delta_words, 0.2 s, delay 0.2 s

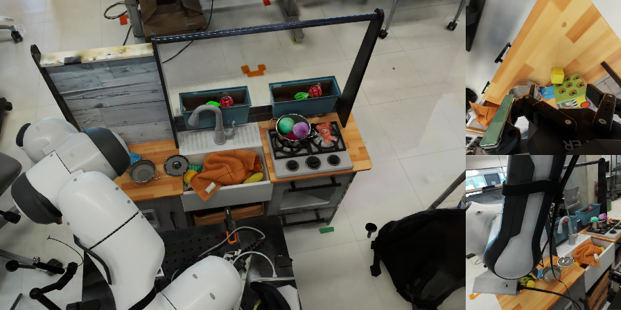R -475 1174 700, 26 93 25, -73 2 69, 88. Camera 1271, 0 84 54, 100 0 0

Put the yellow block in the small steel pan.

R left 1 away 5 tipaway 1
